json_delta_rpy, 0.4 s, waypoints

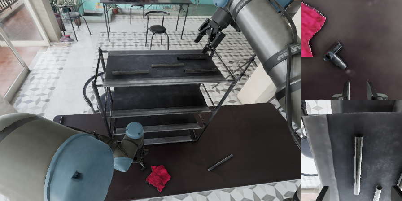R 660 -318 610, 0 42 -91, -100 0 0, 87. L 407 -15 72, 0 0 -100, 12 99 0, 29. Camera 74 -4 945, 65 -13 -75, -13 -99 6

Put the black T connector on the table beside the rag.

{"right": {"position": {"x": -0.1, "y": 0.0, "z": 0.0}}, "left": {"position": {"x": -4.6, "y": 214.2, "z": -7.6}, "grip": 0.32}}
